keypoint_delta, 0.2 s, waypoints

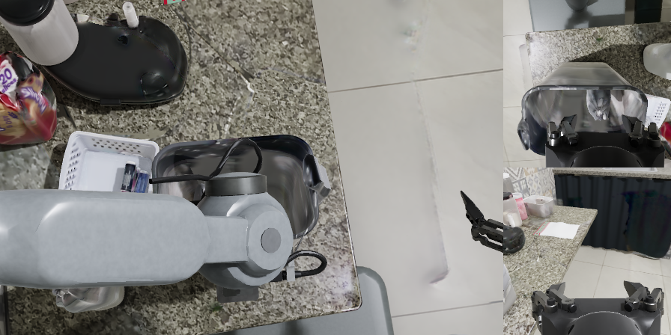R 331 1094 243, -33 54 77, 92 -2 40, 89. L -40 1019 186, -8 97 23, -99 -6 -11, 70. Camera 1337, 0 97 23, 100 0 0

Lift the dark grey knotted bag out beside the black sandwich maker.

L496532508494500497503501499
